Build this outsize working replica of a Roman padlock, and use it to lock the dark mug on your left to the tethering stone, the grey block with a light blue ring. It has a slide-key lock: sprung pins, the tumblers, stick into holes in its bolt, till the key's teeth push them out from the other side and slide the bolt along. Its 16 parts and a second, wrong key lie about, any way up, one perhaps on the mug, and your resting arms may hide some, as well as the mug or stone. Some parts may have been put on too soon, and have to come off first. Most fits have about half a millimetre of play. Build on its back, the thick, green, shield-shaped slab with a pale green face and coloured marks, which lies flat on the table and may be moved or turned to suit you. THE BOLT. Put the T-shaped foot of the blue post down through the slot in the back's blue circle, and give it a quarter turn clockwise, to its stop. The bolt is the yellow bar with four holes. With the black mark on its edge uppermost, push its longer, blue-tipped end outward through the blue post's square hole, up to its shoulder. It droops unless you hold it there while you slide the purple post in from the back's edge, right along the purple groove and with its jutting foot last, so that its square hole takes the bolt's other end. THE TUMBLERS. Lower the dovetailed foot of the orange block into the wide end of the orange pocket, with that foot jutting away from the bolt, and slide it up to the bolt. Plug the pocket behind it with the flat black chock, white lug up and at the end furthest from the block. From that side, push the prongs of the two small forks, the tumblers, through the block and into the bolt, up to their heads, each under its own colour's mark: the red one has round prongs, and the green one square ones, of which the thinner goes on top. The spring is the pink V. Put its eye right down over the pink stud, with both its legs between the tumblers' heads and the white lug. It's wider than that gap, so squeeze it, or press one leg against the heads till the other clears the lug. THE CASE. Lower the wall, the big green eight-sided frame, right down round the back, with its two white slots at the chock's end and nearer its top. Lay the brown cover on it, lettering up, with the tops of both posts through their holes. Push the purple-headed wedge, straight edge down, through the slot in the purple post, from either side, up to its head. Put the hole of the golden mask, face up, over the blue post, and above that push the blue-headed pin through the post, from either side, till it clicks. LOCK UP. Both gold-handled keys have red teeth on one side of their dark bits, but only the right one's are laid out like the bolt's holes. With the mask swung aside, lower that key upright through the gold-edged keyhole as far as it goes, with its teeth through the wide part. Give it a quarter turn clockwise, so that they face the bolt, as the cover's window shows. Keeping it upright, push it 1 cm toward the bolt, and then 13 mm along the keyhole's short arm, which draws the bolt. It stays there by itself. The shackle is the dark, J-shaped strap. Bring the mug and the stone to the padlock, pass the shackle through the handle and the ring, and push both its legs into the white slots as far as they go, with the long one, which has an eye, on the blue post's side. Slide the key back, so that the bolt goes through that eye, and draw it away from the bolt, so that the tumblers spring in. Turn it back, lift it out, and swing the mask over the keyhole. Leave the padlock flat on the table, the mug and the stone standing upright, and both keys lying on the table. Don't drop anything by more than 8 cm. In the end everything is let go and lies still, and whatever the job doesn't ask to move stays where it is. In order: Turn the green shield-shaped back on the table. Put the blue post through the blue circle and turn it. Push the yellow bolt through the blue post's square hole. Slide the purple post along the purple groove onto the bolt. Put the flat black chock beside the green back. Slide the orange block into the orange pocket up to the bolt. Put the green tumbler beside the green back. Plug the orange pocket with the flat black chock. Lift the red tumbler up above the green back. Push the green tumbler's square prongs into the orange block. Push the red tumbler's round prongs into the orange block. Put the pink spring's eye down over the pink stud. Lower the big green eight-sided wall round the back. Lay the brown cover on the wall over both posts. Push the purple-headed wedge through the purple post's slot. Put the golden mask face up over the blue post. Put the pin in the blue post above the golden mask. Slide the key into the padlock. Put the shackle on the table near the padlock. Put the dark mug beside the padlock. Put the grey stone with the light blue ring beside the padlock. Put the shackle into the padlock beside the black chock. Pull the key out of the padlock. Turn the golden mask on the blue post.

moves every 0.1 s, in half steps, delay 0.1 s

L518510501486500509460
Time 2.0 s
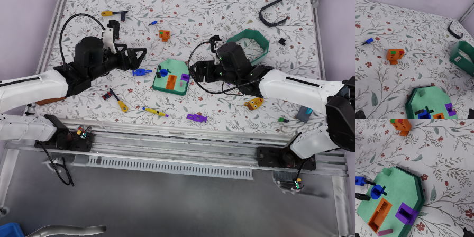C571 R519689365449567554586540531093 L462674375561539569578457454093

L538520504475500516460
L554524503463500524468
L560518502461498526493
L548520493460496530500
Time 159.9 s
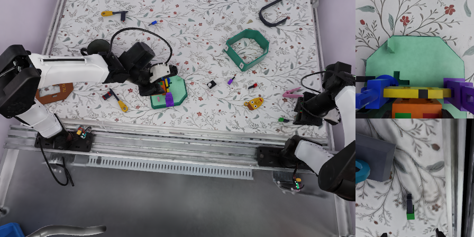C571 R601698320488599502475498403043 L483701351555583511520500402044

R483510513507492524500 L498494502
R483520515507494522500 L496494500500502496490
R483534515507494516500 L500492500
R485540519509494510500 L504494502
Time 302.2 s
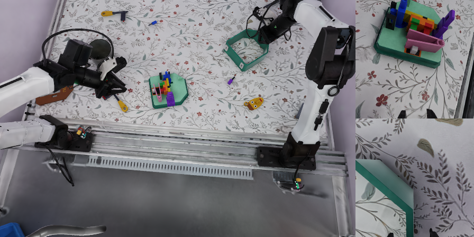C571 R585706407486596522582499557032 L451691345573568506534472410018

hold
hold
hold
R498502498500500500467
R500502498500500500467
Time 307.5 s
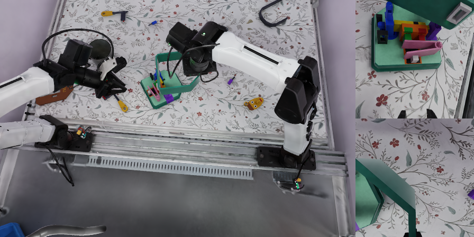C571 R516683359505595529599491510005 L451691345573568506534472410018

R437542478493482516496
R435538482495482516496
R433520488497484522495
R433512488497484522495
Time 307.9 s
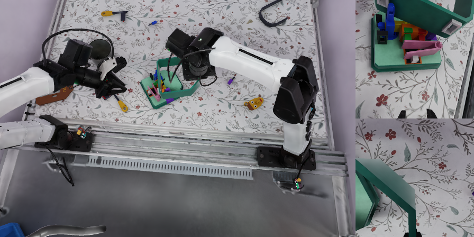C571 R516689357508596527599489510005 L451691345573568506534472410018

R433512488497484522496
R433512488497482522496
R433512488497482522496
R433512488497482522496
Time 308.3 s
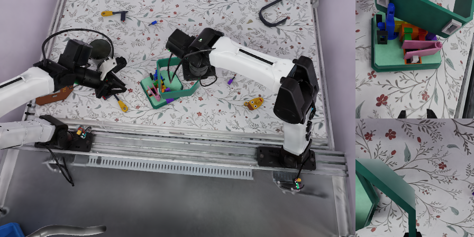C571 R516689357508596527599489510005 L451691345573568506534472410018

R433510488497482522496
R433510488497482522496
R433510488497482522496
R460502494499488514496
R486492501500494508496
R502488504500498502496
R518482507502502498496
R516470507500500500496
R514460505500498504495
R512448503500494506496
R512436503500494508495
R508426504501492510495
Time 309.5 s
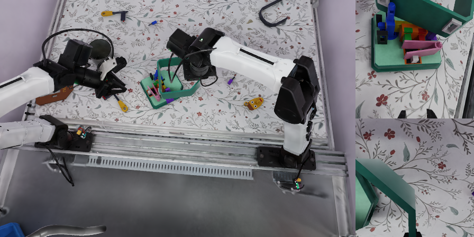C571 R517689357507596526599489511005 L451691345573568506534472410018

R506416506501492512495
R500408508503492516495
R497402510505492520495
R481410513507486520495
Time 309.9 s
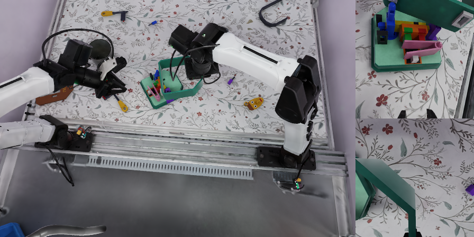C571 R518685357507597523598490514005 L451691345573568506534472410018

R465420516507478518495
R451434521507474518495
R445452521505470514495
R443474521503468510495
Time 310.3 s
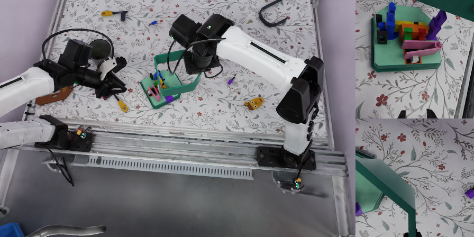C571 R514677358499597525597495522005 L451691345573568506534472410018

R445488519500468506495
R447486519500468508495
R447478517503472510495
R451472513503474512495
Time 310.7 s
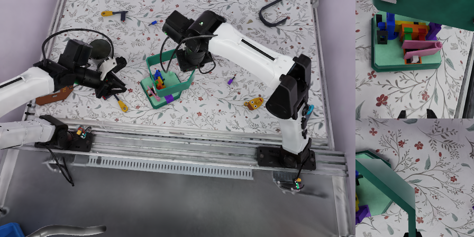C571 R507679362497597523593495535005 L451691345573568506534472410018

R457474511503478510495
R462478506503480510495
R464480506503482510495
R466480504503482510495
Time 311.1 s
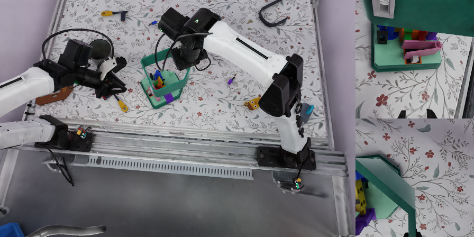C571 R505680363495597522591495541005 L451691345573568506534472410018

R462478508505484510495
R464474506505486512495
R468472506505488512495
R476472501505490510495
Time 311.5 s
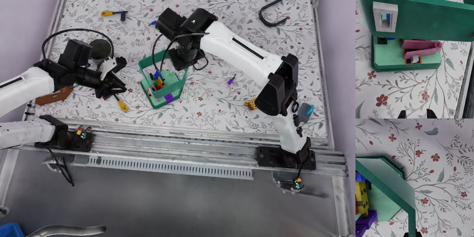C571 R503681363494597522589495545005 L451691345573568506534472410018

R478470503505492510495
R478470503505494510495
R478470503505494510495
R482474503505496510495
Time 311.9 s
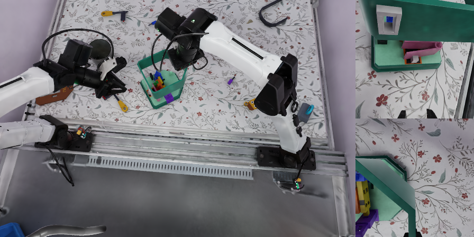C571 R501679364492597523588496546005 L451691345573568506534472410018

R490486501502496506495
R496494500
R496494502
R498494502
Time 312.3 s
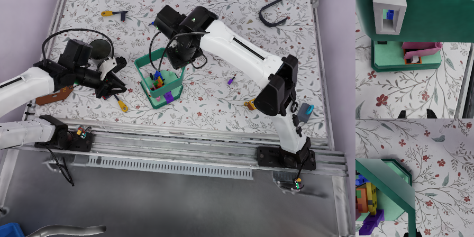C571 R500678363490597523588498548005 L451691345573568506534472410018

R498494502
R498494502
R498494502
R498494502
R498494502
R498494502
R498494502
R500494502
R500494502
R500496500
R500496500
R500496500
R502496500
R502496500
hold
R500502498498502502495
R500508496
R500514496
R502520494
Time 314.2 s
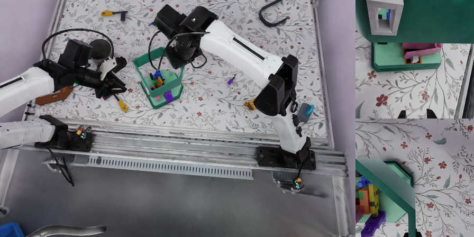C571 R499678364488596524588499548005 L451691345573568506534472410018

R504520494
R502520496
R502522496
R502518496
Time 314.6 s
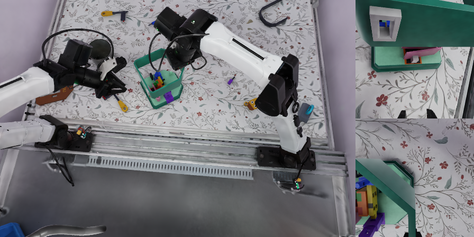C571 R499681364488596524588499548005 L451691345573568506534472410018

R504522494
R502520494
R504520494
R504520494
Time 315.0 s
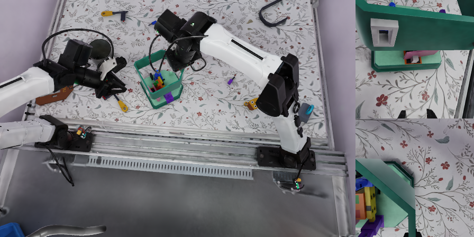C571 R499683364489597523588499548005 L451691345573568506534472410018

R502522494
R504518494
R502520496
R502522494
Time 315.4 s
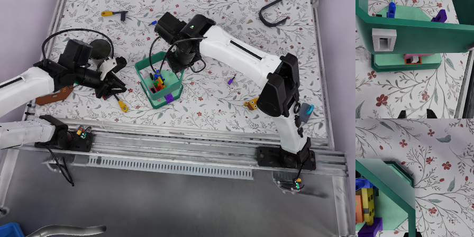C571 R499685364488597523588499548005 L451691345573568506534472410018

R504518494
R504520494
R504520494
R504518494
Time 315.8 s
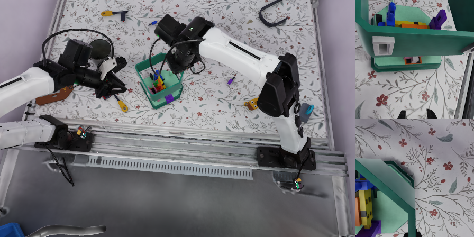C571 R499687364488597523588499548005 L451691345573568506534472410018

R504520494
R504522494
R504520494
R504522494
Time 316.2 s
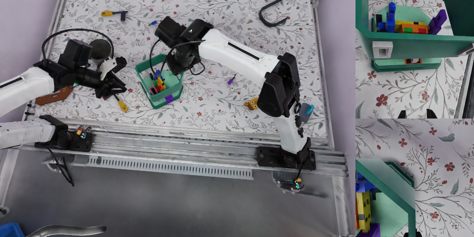C571 R499689364488597523588499548005 L451691345573568506534472410018

R504522494
R504520494
R504522492
R504522494
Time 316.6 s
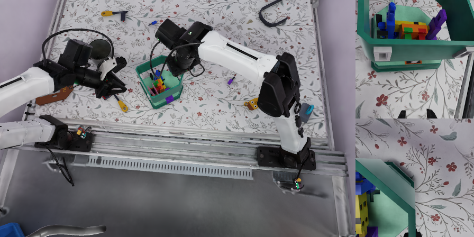C571 R499691364488596524588499548005 L451691345573568506534472410018

R504520494
R504522492
R504524492
R506524492
